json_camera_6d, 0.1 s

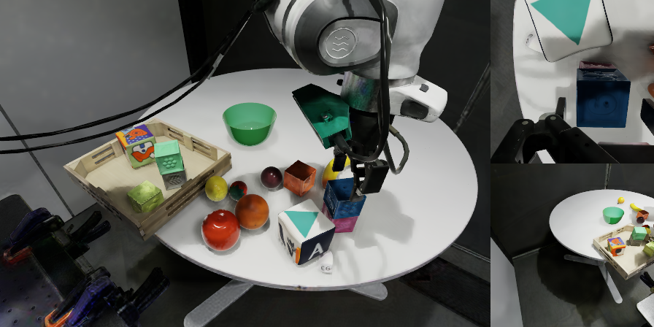R 186 37 513, 2 77 64, -14 -64 76, 76. Camera 487, -3 -76 -65
{"arm": {"position": [0.186, 0.037, 0.513], "rotation": [-0.990, 0.103, -0.095, -0.139, -0.635, 0.760], "gripper": 0.076}}

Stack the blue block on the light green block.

{"arm": {"position": [0.193, 0.047, 0.525], "rotation": [-0.989, 0.117, -0.087, -0.142, -0.636, 0.759], "gripper": 0.076}}
